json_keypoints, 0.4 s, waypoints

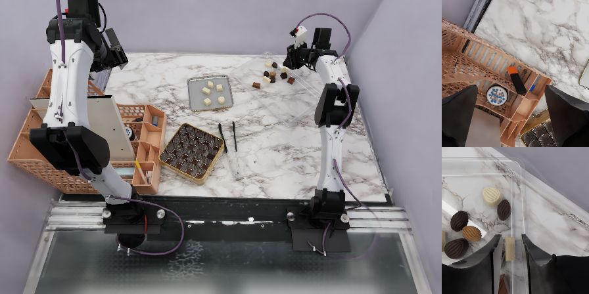R 673 -267 66, 69 53 -50, 63 -77 4, 22. L 373 377 293, 55 33 -77, 52 -86 0, 86. Camera -189 15 839, 48 1 -88, 2 -100 0
{"right": {"points": [591.2, -331.0, 125.5, 660.2, -251.1, 64.8, 686.7, -283.6, 66.6]}, "left": {"points": [306.7, 336.5, 384.5, 399.8, 331.4, 292.4, 345.2, 421.9, 292.8]}}

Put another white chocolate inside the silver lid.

{"right": {"points": [591.6, -331.2, 98.2, 657.4, -251.4, 33.9, 683.7, -283.5, 34.3]}, "left": {"points": [306.9, 336.5, 384.5, 399.9, 331.3, 292.3, 345.2, 421.8, 292.6]}}
